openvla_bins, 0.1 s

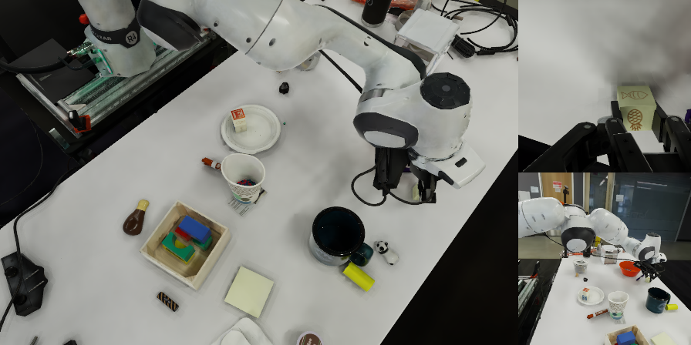R 376 43 812, 29 49 82, 18 -87 46, 30. Camera 764, -1 -47 -88

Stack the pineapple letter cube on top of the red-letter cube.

128 122 117 128 128 128 1
